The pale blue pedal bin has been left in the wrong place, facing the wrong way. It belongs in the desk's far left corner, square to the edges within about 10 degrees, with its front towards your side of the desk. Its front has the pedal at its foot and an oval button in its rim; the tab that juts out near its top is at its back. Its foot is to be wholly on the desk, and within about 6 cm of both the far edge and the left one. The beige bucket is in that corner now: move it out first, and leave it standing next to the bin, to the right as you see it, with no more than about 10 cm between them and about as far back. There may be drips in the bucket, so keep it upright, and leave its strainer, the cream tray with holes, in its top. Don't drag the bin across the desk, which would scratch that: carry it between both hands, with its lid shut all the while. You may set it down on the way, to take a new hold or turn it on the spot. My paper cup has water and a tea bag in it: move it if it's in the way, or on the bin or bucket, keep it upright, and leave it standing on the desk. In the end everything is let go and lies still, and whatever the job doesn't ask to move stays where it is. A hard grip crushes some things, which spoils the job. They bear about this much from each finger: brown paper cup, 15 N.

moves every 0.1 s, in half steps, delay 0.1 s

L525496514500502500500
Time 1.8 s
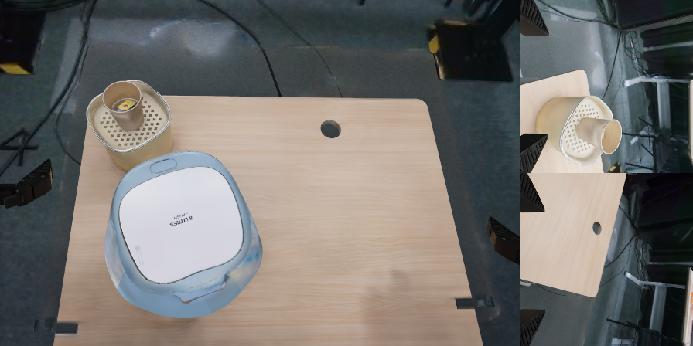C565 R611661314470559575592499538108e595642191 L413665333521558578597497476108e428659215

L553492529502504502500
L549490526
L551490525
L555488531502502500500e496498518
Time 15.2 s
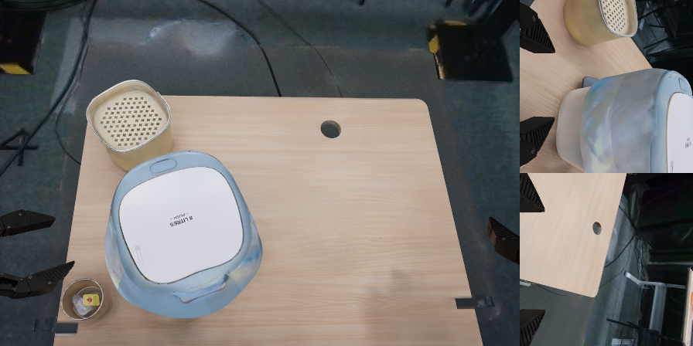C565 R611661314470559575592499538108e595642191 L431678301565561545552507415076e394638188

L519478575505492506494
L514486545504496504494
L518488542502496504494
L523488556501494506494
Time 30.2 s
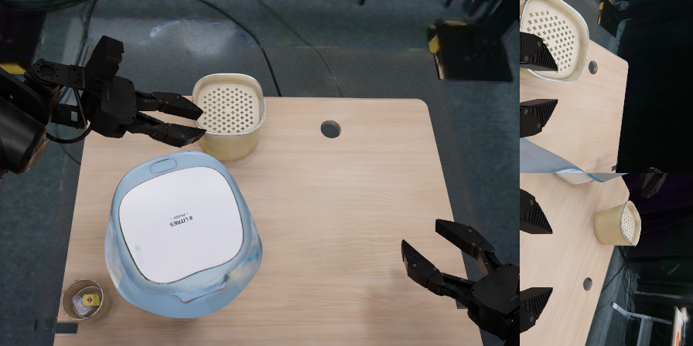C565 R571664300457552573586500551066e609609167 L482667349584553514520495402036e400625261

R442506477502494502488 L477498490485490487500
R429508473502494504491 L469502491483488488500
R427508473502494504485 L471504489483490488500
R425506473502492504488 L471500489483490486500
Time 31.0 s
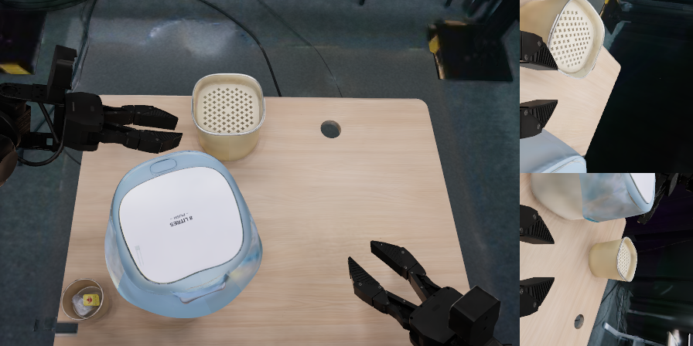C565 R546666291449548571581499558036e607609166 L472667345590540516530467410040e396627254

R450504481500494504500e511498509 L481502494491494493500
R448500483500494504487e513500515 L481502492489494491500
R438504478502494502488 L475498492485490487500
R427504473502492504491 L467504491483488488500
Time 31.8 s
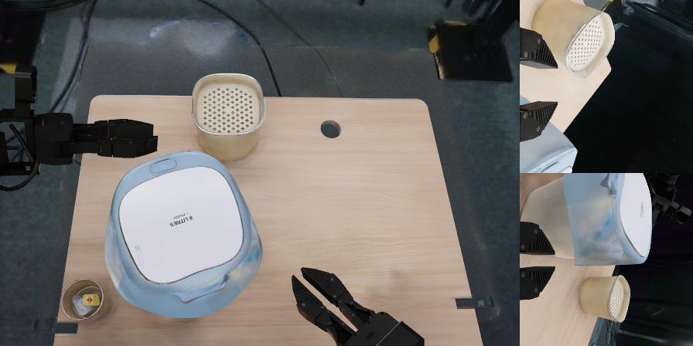C565 R522668282442545568576500565012e608614170 L463666341594527521533444424041e392629247

R425504475502492504488 L475500490481488486500
R433504476502492504493 L479502488483488488500
R463500487 L483502488482488484505
R486498497 L481502486478486480505
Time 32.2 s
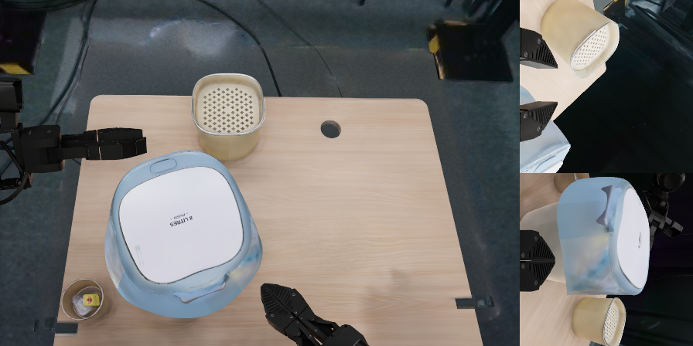C565 R511669278438543566573500568000e607618171 L459665339595520526532431435042e390630243

R496496502 L481504486474484480500
L480504484474484480500
L486502483474484480500
L486504483474484480500
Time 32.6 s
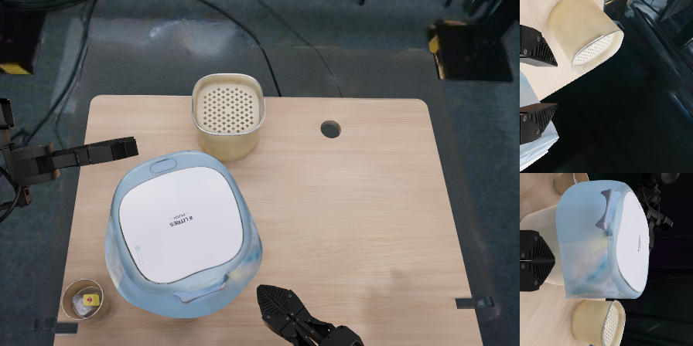C565 R510669278438542566573500568000e607618172 L456666337593511534527416453046e388631237

L486502483476484480500
L484502483474484480500
Re507500507 L486502483474486480500
Re509498507 L486502483476486480500
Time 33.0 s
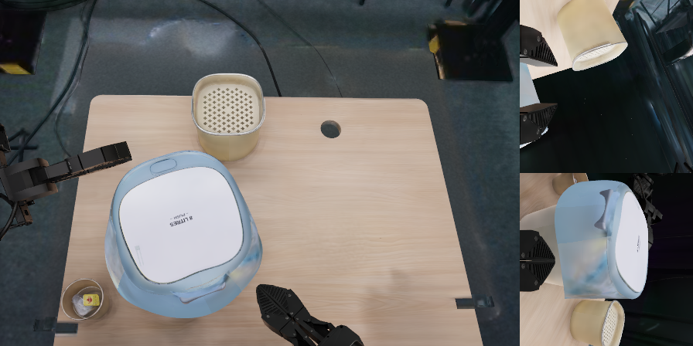C565 R510669278438542567573500568000e607619172 L454665334590505543518406472046e387633230

L486504483476484480500
L486504481474484480500
L491504487485490487500
L491504489487492489500
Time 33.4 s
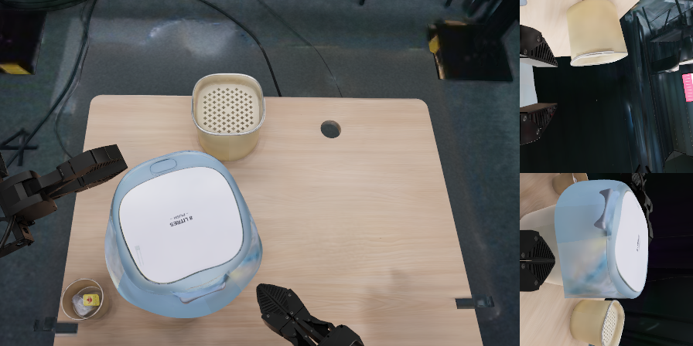C565 R510669278438542566573500568000e607619173 L452666331586501551508401488046e386634223

L491500493485490487500
L493504489485490487500
L491502489485490487500
L491502489485490487500
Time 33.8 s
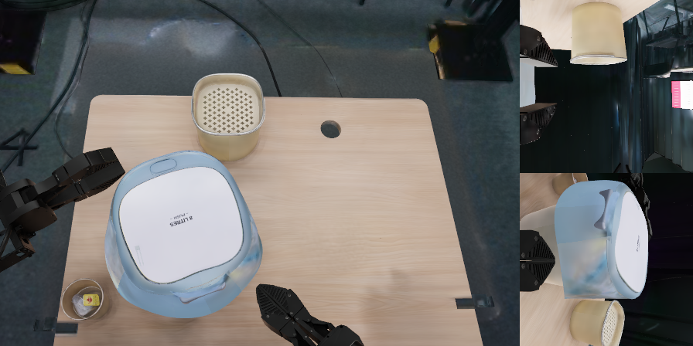C565 R510669278438542566573500568000e608619173 L450665330582498557498400499046e386635219

L491502491485492489500
L495502492491496495500
L496500496
hold
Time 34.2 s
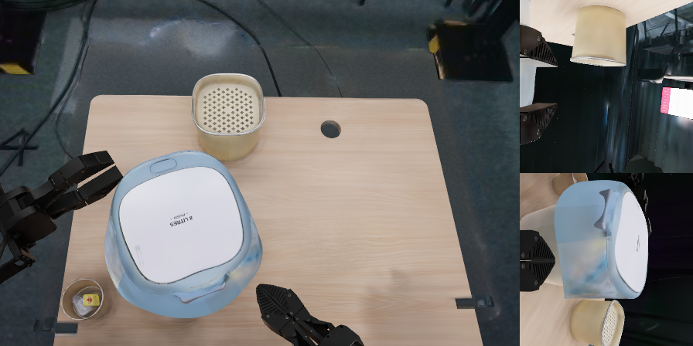C565 R510669278438542566573500568000e607619173 L449665328580498560494400505046e386635215

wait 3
R487500509 L513500489
R478500518 L526500479
R476496522 L530502475
R482496518 L520500482
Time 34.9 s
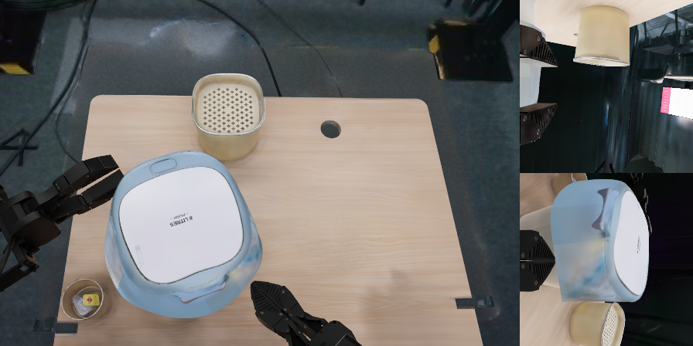C565 R507669280438543566573500569000e606623175 L453665325580498560494400505046e386635212

R485496513 L517500486
R489498511 L515500489
R491498511 L515502489
R493500509 L511502491
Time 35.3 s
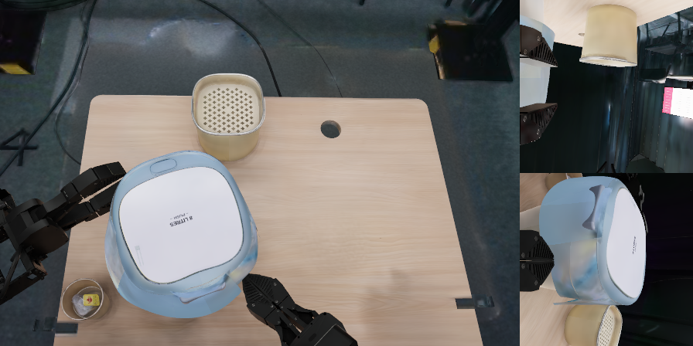C565 R505669282438542566573500569000e603627176 L456665323580498560494400505046e386635210

R493500509 L511502493
R493502507 L509502493
R493500507 L509500491
R494500505 L507500493
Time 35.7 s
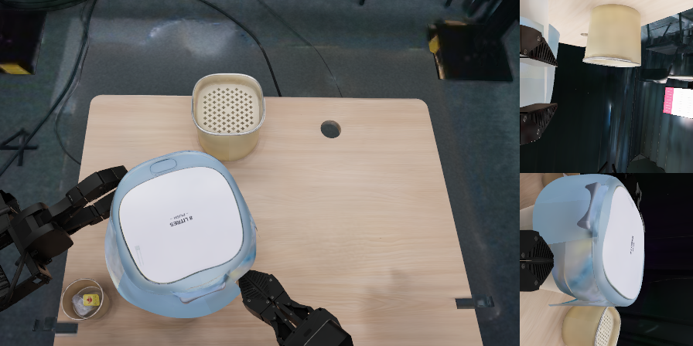C565 R503669284438542566573500568000e602629177 L457665321580498560494400505046e386636208

R498498502 L504500498
R498498502 L502502500
hold
hold
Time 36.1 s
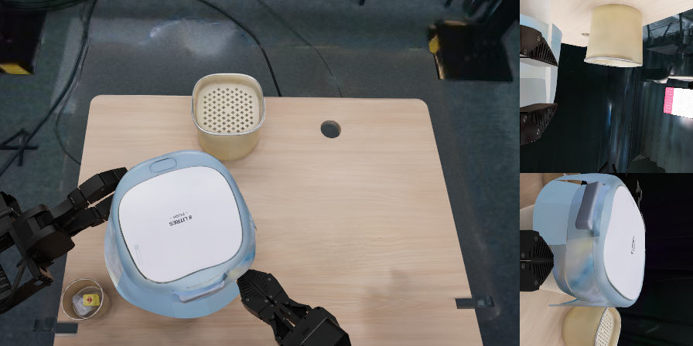C565 R503669284438543566573500569000e602630178 L458665321580498560494400505046e386636208

hold
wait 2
R491494507 L509500491
R479490516 L520500482
R476482518 L528500475
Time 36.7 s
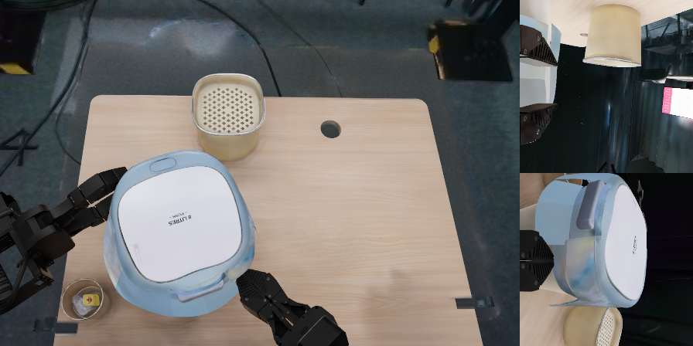C565 R502670284439545565573500568000e601631178 L457665322578499562494400505046e387636207

R480472518 L535500471
R477466516505500506500e485520511 L535502469498508498500
R470454525505500508500e478530518 L524504476498506498500
R472444519507500509500 L524492476498506498500
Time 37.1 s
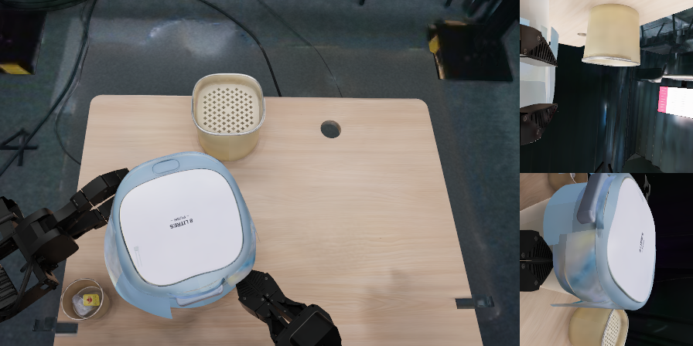C565 R501672285440547565573500568000e599633179 L457664322577498564494400504047e387636205

R485438511509500509500 L531488469498510498500
R487428511509500509500 L533476469498512498500
R489422511507500507500 L533470469498512498500
R491420511507500507500 L533464471498512498500
